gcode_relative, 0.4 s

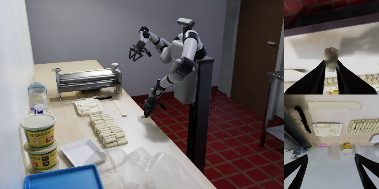R 276 -254 362, 56 -1 -83, 1 100 0, 89. L 284 41 43, 34 -6 -94, 18 98 0, 20. Camera 927 1694 837, -33 -88 -34, -94 35 0

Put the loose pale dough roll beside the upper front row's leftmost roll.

T1 G91 G1 X0.0 Y0.0 Z0.0 A0.0 B0.0 C0.0 S89.1
T2 G91 G1 X-0.5 Y2.4 Z10.5 A0.0 B0.0 C0.0 S19.4
